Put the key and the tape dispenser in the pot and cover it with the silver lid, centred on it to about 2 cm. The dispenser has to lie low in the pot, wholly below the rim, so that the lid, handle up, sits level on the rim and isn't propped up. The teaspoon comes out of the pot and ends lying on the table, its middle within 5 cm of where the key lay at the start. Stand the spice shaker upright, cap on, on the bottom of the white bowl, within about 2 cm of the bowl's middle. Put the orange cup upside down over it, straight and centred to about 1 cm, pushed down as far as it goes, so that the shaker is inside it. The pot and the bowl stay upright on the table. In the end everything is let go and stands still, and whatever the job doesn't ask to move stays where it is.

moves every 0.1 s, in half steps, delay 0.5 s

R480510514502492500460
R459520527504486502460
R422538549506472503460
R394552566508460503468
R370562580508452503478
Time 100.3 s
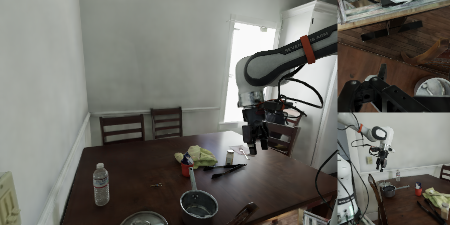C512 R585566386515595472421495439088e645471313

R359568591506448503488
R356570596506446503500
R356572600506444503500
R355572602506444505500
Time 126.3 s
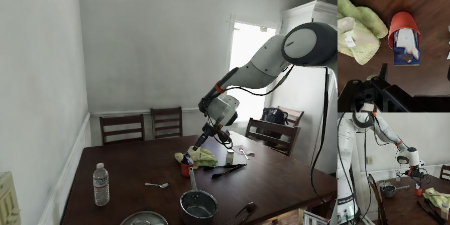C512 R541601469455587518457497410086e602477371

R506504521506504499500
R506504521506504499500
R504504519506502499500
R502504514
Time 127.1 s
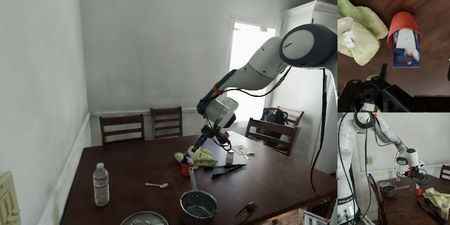C512 R540603470455587521456499410086e601477372

R498498502
hold
hold
hold
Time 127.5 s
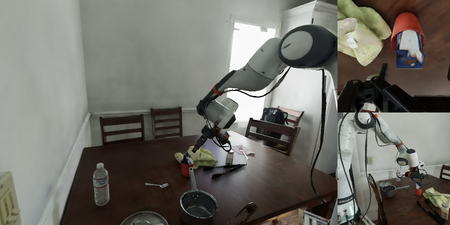C512 R541603471456587522456500410086e601478372

R483524508498504500500
R466546518498506500500
R451576527500506500500
R442600532
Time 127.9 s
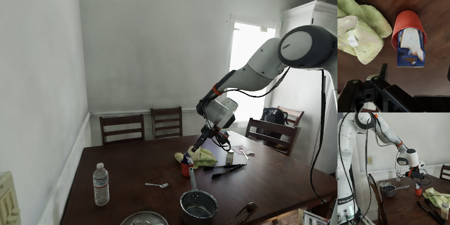C512 R540603471456587522456501410086e601478373

R448596530
R458582529
R477550522
R490522513
R497502508
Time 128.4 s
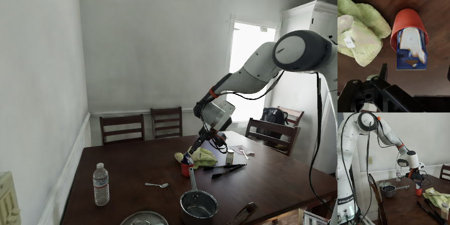C512 R536608473455587523454500411086e598481376

R499492506
R500490504
R500492502
R500494500
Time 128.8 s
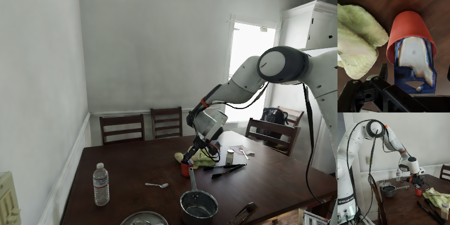C512 R531621475456587522454500411086e593489384

R500494500
R500494500
R500494498
R500494498
